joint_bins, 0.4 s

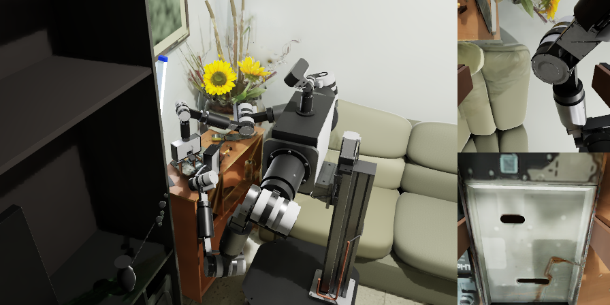R joints 165 -108 -119 -43 26 115 -117, 546 -57 33, 0 1 -100, 45 89 1, 69. L joints -106 -95 145 -111 -55 45 -55, 380 -95 158, 0 -100 -5, 0 -5 100, 74. Camera -254 1393 1252, 31 -77 -56, -93 -37 0

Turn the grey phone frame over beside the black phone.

127 128 127 131 128 125 127 199 128 128 128 128 128 128 128 255
